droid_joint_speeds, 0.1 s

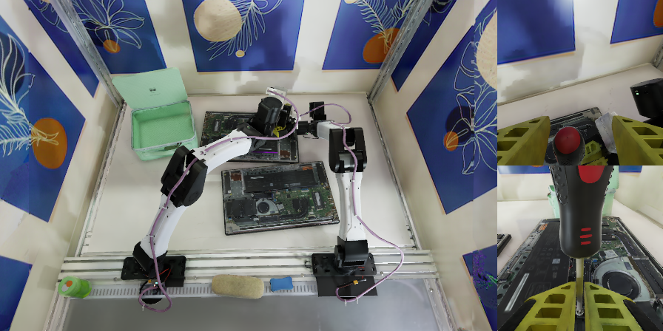R joints 3 149 105 -5 -79 -48, 526 -113 58, 7 99 -14, 100 -7 -1, 5. L joints -44 133 111 3 -21 -7, 523 -119 210, 88 -35 -31, -37 -93 0, 51. Camera -164 -9 951, 50 0 -86, -2 -100 -1

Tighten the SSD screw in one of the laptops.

[0.00, 0.00, 0.00, 0.00, 0.00, 0.00, 0.98, -0.02, -0.04, -0.01, 0.03, 0.02, 0.05, 0.46]
